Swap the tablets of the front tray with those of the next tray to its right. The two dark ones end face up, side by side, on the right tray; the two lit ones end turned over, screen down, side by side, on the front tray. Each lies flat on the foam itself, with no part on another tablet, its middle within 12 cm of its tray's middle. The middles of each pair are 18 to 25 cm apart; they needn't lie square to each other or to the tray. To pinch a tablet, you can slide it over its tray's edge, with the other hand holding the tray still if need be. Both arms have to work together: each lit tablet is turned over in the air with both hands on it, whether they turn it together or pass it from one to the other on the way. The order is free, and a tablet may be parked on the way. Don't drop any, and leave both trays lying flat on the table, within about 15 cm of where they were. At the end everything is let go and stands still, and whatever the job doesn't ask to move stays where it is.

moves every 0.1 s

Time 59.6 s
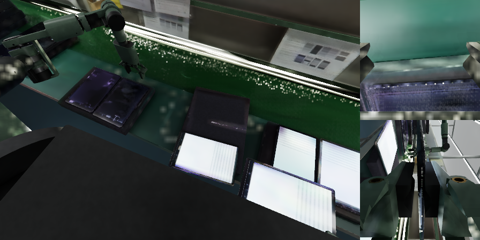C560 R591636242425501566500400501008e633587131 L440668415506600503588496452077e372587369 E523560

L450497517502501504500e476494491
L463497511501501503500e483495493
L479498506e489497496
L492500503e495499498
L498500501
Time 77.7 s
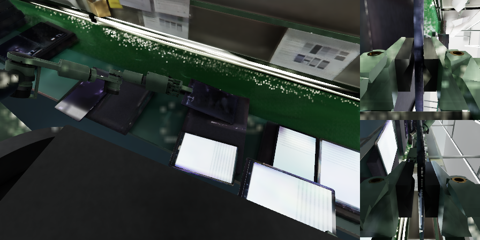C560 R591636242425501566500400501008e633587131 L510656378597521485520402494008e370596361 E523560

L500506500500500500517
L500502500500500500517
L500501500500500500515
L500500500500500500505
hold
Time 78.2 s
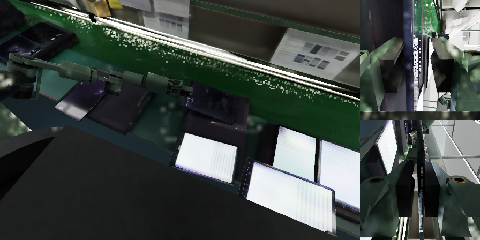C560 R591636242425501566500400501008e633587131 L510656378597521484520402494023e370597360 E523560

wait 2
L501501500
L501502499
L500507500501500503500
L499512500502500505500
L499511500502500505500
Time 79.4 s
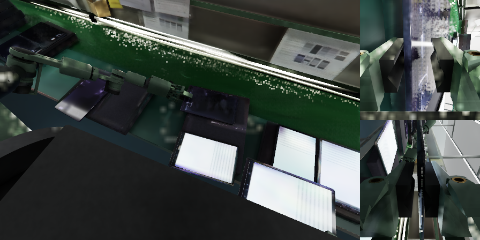C560 R591636242425501566500400501008e633587131 L510667378592537486536407489023e372594363 E523560

L500512501502500504500
L500512500501500502500
L495505500
L490497502
L488495503
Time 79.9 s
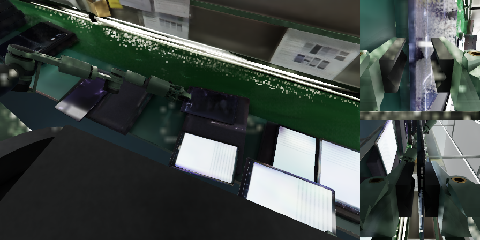C560 R591636242425501566500400501008e633587131 L507669379591540487538408488023e371592364 E523560

L487495503
L487495502
L491497501
L490482502
L486465503
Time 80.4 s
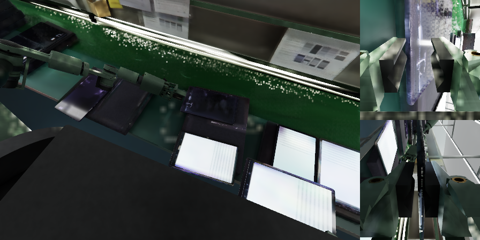C560 R591636242425501566500400501008e633587131 L501662379591540486538408489023e364588363 E523560

L484462487499500493513
L484466470497500487513
L482472461494500486510
L483470462494500486500
L490484479496500492500
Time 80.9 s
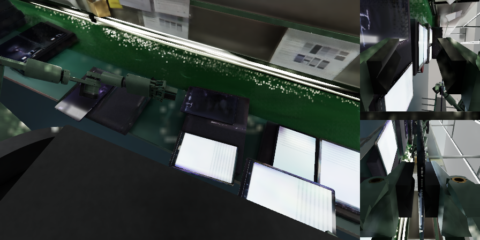C560 R591636242425501566500400501008e633587131 L493643364597517484517402494035e350587353 E523560

L497499495
hold
hold
hold
L509501492499501499500e505506501
L533504467497506497500e522521506
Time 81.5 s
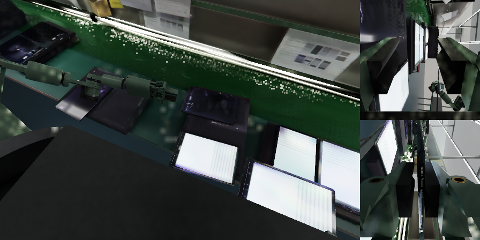C560 R591636242425501566500400501008e633587131 L496644360597515482514401496035e354590352 E523560

L561503436495512495500e546536511
L580498408494518493500e568544515
L584490387494522493500e584542515
L575483377497524493500e591533512
L558480381500524493500e588522507
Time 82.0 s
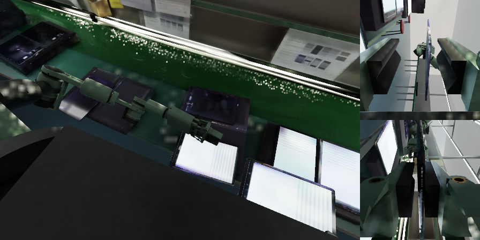C560 R591636242425501566500400501008e633587130 L535640305585501447502400502035e390609359 E523560

L538483402501520495500e574512503
L519489439501513497500e545504501
L507496477501505499500e517501500
L502499496
hold
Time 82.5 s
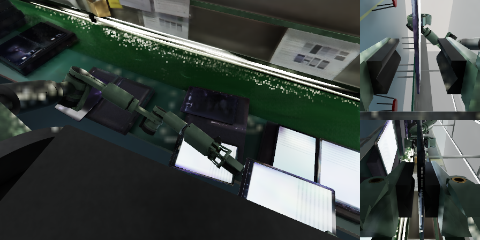C560 R591636242425501566500400501008e633587131 L543636283575499434499400500035e409612359 E523560

hold
hold
L504500496
L509500493
L511500491
L509500491
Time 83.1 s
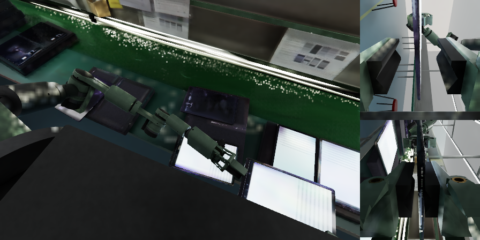C560 R591636242425501566500400501008e633588130 L546636280575499434499400500035e412613358 E523560

Re491506500 L508499492
Re489507500 L509499492
L508500493
L507500494
L507499494
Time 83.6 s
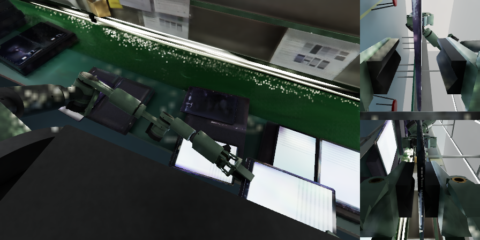C560 R591636242425501566500400501008e631589130 L550636276575499434499400500035e415615356 E523560

L504500496499500500465
L501500499499500500465
L500500500500500500477
L500500500500500500493
L500500500500500500493
L500500500500500500493
R500488500 L500484500
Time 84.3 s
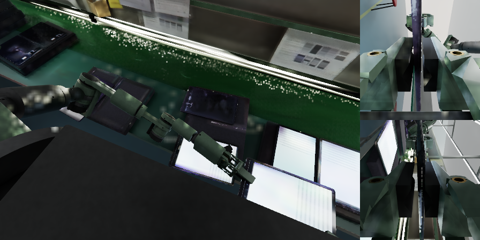C560 R591636242425501566499400500008e630589130 L551636276575499434500400501008e416615356 E523560

R500475500 L500468500
R500484500517500485493e484500495 L500480501517500485493
R500498500533500470493e471517500 L500495501534500470493
R500501500536500468493 L500500500537500468493
R500501500536500468493 L500500500537500468493
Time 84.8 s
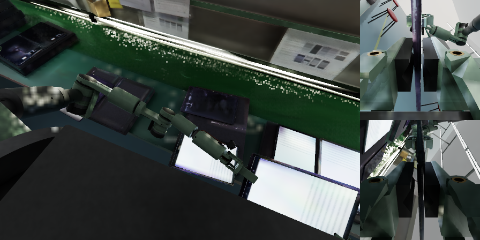C560 R591628242425500566461420455008e620592129 L551629276575500434461420455008e414616354 E523560

R500502500537500467493 L500500500537500467493
R500501500537500468493 L500500499537500467493
R500501500536500468493 L500500499536500468493
R499501500536500468493 L499500500537500468493
R500501501537500468493 L499500499537500467493
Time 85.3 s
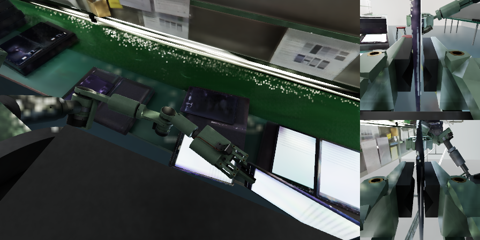C560 R591629242425500566434496425008e609600133 L551629277575501434434496425008e411622347 E523560

R500501501537500468493 L500500499536500467493
R500501500536500468493 L500500499536500468493
R500501500536501468493 L499499499537500468493
R500501501536501468493 L499499499537500468493
R501501501536500468493 L500500499536500468493
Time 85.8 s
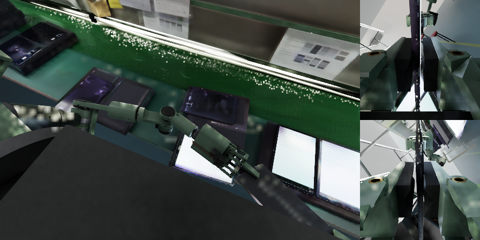C560 R591629242425500566467586462008e598609139 L552629277576501435467586462008e410629337 E523560

R501501501536500468493 L500500500536500468493
R500501501537500468493 L500499499537500468493
R500501501519500483493 L499500499520501483493
L500501499502501497493
L500500499
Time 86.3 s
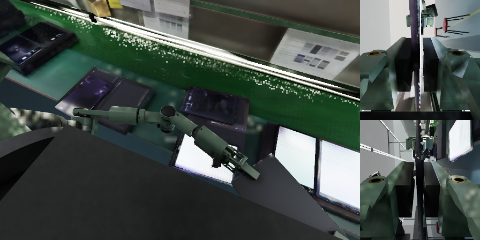C560 R591629242425500566500600500008e593613144 L552629277576500435500600500008e410632331 E523560

hold
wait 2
R501500500500500500527 L500499500
R501499500500500500527 L500497500
R500497500500500500523 L500497500
R500497500500500500506 L500496500
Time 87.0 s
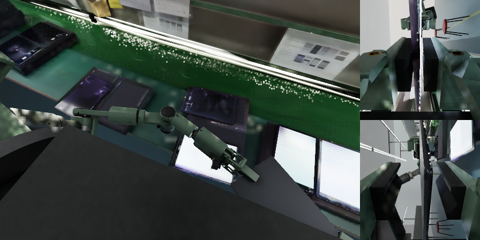C560 R591628242424500566500600500033e593613144 L551629276575500434500600500008e409631332 E523560

R505489496 L494488507
R509482492 L487481512
R510479491 L484478516
R510477490 L483476517
R506487494 L490486510
